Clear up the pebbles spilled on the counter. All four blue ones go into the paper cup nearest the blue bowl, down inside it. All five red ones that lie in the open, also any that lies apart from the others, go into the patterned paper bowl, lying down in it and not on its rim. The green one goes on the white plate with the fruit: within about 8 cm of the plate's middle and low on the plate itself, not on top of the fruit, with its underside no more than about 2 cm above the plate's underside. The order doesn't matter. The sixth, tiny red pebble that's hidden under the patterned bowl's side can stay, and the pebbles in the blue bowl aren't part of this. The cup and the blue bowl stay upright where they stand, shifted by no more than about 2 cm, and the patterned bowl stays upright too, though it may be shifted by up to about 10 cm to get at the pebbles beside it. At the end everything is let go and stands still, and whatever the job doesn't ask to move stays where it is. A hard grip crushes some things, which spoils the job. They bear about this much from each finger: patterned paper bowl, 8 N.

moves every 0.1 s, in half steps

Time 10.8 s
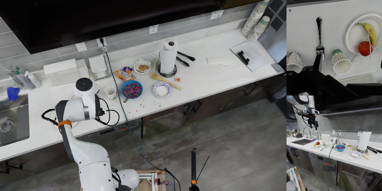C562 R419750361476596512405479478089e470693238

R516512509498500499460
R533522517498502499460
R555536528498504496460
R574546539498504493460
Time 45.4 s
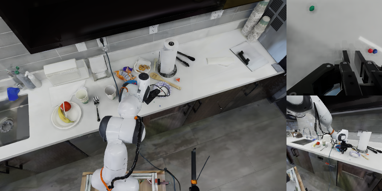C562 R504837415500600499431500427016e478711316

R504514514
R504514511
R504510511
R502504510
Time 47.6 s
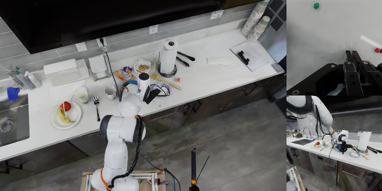C562 R504839417500600500431500428007e479713317

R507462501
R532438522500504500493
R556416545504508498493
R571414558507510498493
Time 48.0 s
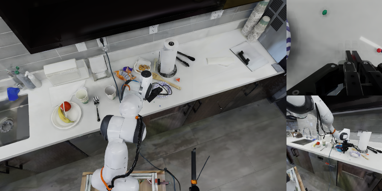C562 R509833418500600499429499430006e480713317

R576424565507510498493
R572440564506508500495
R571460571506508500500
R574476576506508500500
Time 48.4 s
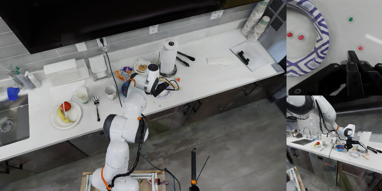C562 R520823424501600500425501434000e482715318

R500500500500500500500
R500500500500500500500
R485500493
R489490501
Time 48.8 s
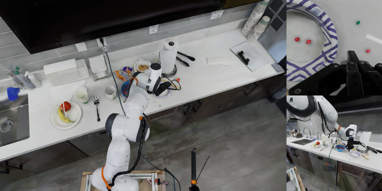C562 R523824425501600499424500435000e484717320

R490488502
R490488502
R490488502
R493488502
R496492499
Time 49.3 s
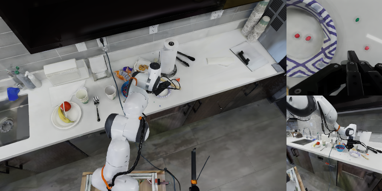C562 R522823425501600500424500435000e483716319

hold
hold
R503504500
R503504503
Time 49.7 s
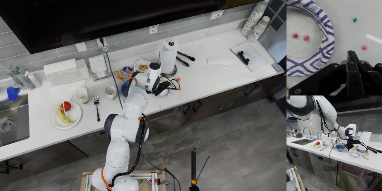C562 R521822425501600500424500435000e483715319

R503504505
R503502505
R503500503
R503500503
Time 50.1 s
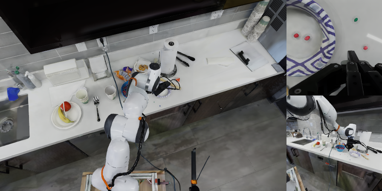C562 R522823425501600500424501435000e483715319

hold
hold
R494498495500504500516
R483496489500510500516
R468510478499518502513
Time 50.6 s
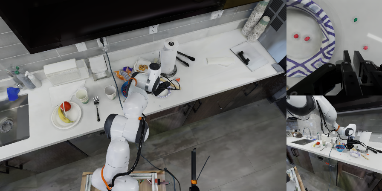C562 R521823425501600500423501436015e483715318

R458522472499522502500
R462522473499518502500
R467526474500516500500
R474524478500516500500
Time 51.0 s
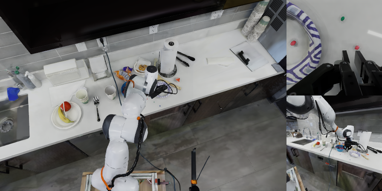C562 R516827422500600500418500443016e481714318

R480522480500514500500
R482520484500514500500
R486516488500512500500
R488514490500510500500
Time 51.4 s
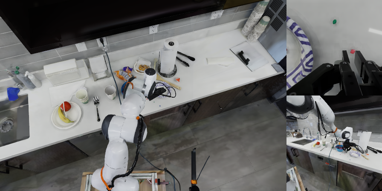C562 R514831420500600500415500448016e480713317

R490512494500508500500
R491512495500508500500
R493514496500508500500
R494512498
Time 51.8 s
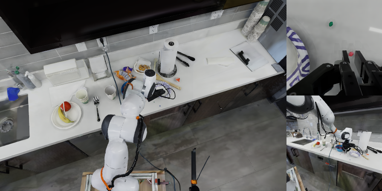C562 R514832419500600500413500450016e480713318

R494508500
R496504502
R497502503
R497502503
R496502505
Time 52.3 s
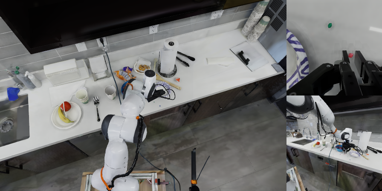C562 R514833419500600500413500451016e480713318

R496502505
R497502503
hold
hold
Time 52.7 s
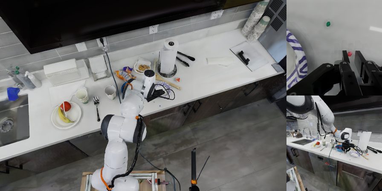C562 R513833419500600500412500452016e480714318

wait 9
R497508500
R494516500
R494514500
R494518498
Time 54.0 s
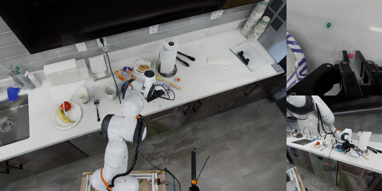C562 R513835419500600500412500452016e480714318

R494518498
R496516499
R497516497
R497516497
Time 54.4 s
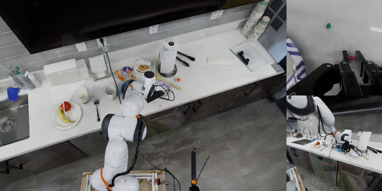C562 R513837419500600500412500452016e480715319

R494514498
R494512498
R494508498
R495506496
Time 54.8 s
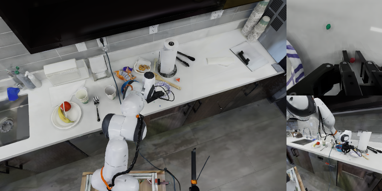C562 R513839419501600500412500452016e480716320

R495502496
R495502496
R495502496
R495502496
R495502496
R495502496
R495502496
R495502496
R495504496500500503484
R495504496500500503484
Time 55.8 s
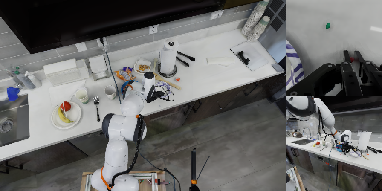C562 R513839419500600500412500452010e480716320

R498504496499498502487
R501504496500498500493
R501504496500498500493
R501504496500498500493
R501504496
R501504496
R501504496
R501504496
R503482497
R504462495
R526428506
R550396516503498500493
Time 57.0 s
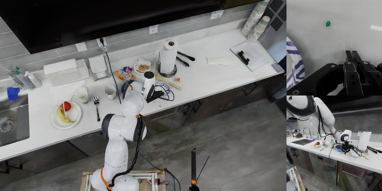C562 R513837420500600501412501452007e480715319

R574394524
R592408528
R590432530
R591464535497498500493
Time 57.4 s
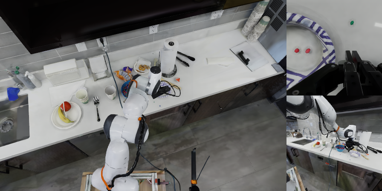C562 R524824423501600504412503453007e483714318

R591486544
R574500539
R571516540
R565524537497496500493
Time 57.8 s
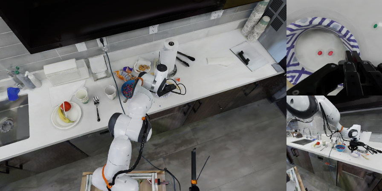C562 R534825427501600504412503453007e487720321

R554518533
R545522528
R537522524
R532520522
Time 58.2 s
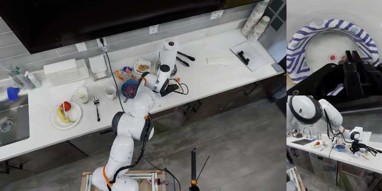C562 R539830430502600504412504453007e490725325

R525518516
R522514514
R519510511
R517504511
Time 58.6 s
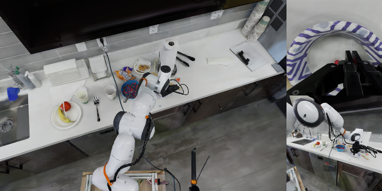C562 R541834431502600504412503453007e491729327

R515502510
R515502510
R513504509
R513504509
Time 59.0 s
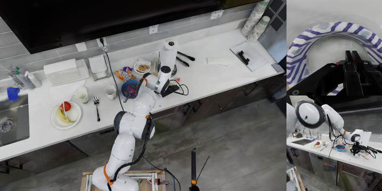C562 R541836431501600503412503453007e491730327

R515500510
R515496510
R517492511
R515490510
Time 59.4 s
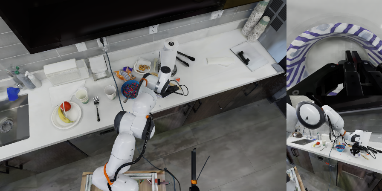C562 R541837431501600503412502453007e492730328

R515490510
R515490510
R513492509
R509496505
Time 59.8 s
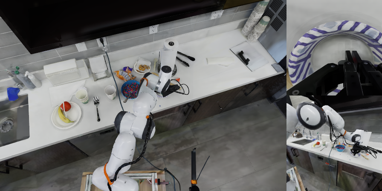C562 R542836433501600504412503452007e492731328

hold
hold
R497500497
R497500497
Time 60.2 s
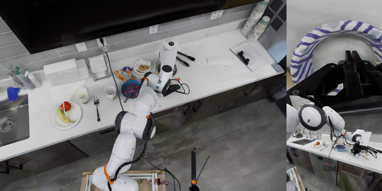C562 R543836433501600503413502452007e492732328

R497498497
hold
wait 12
R500498497501500498515
R500498497501500498514
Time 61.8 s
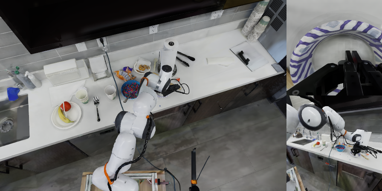C562 R543836433501600503413503451011e492732328

R500478494500506500514
R498462493500512500505
R494438474499526502500
R489420454499540502500
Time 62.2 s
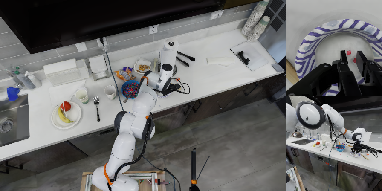C562 R543831432502600504410503457021e491729327

R483428428497546503500
R477442407497550503500
R476466414497540503500
R474490407497540503500
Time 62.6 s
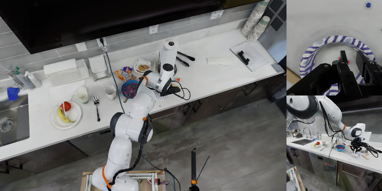C562 R542821423501600502402501478021e488719320

R473510406499542502500
R477516425500534500500
R479530429501534498500
R481540436503536500500
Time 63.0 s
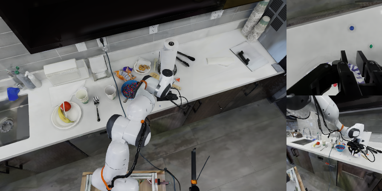C562 R539824411499600499400499495021e485713315

R486534454504528498500
R489540464504526498500
R491540474503526497500
R492532485503522497500
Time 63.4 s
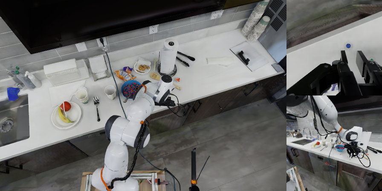C562 R538830405499600499400499509021e484711313

R494534492503520497500
R496530499505518497500
R499528504505514497500
R502528507504510495500
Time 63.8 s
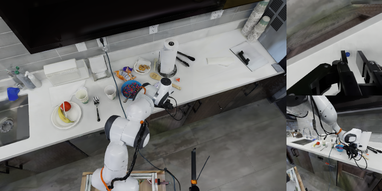C562 R537833403498600499401499517021e484711313

R503528508503508497500
R504524511503506497500
R504526514504504495500
R505526515504502495500
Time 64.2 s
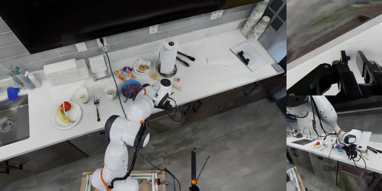C562 R537835402498600499402498519021e484711314

R505526515
R505524515
R505522515
R505522515
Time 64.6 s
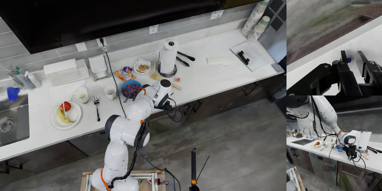C562 R537837402498600499402499519021e484712314

R505520515
R504518517
R504516517
R504514517
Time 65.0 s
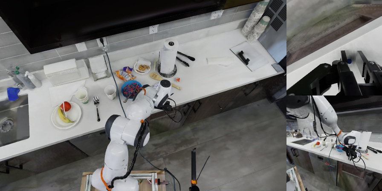C562 R537838402498600499402499519021e484712315

R504512517
R504512517
R504512514
R502510510
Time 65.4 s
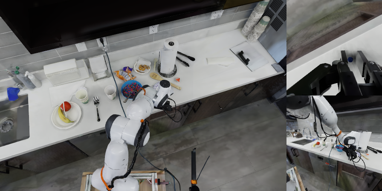C562 R537839403500600500402500519021e484712315

R502506507
R500502506
R499502504
R500502503
hold
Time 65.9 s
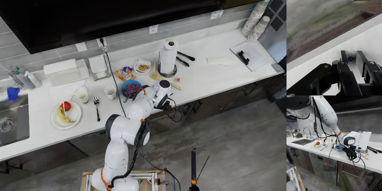C562 R537839404500600501402500520021e484713316

R500502503500500500478
R500502503500500500478
R500502500500500500482
R504502498500500500492
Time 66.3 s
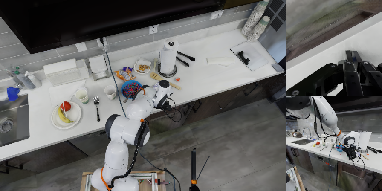C562 R537839404500600501402500520007e484713316

R505502497500500500493
R505502497500500500493
R505502497
R505502497
R504502498
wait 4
R498480496
R495460493
R469428484
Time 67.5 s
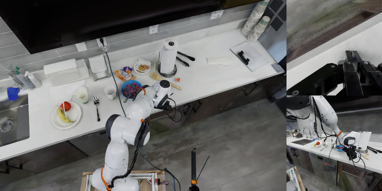C562 R537839404500600501402500520007e484713316

R444396473
R404376465
R409396459
R387398451
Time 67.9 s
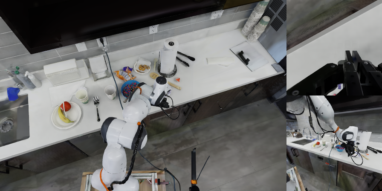C562 R530827405500600503402500520007e480707309

R390416451494500500493
R388426452494500500493
R387432456494500500493
R413446460
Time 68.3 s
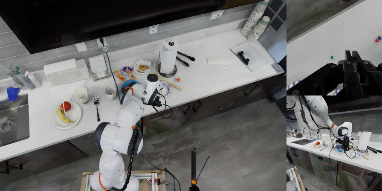C562 R515818404500600503402500520007e475701302

R416450463
R415450467
R405448469
R419454468
